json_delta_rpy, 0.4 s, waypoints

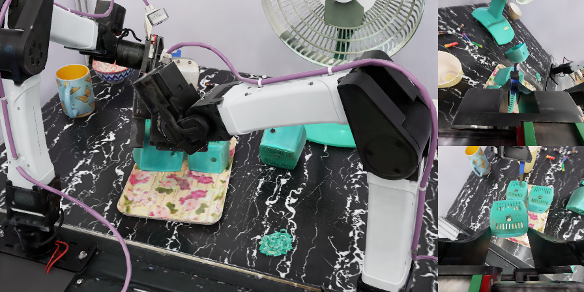R 190 129 176, 73 48 -48, 45 -87 -20, 83. L 390 176 174, 35 -90 -28, -73 -44 52, 11. Camera -475 -183 714, 76 23 -61, 30 -95 0

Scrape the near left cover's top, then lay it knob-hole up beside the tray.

{"right": {"position": {"x": -6.9, "y": -44.4, "z": 26.7}, "rotation": {"roll": 3.4, "pitch": 22.6, "yaw": -1.3}, "grip": 0.49}, "left": {"position": {"x": -1.4, "y": -0.9, "z": 4.4}, "rotation": {"roll": -0.6, "pitch": -0.8, "yaw": -0.4}, "grip": 0.00}}
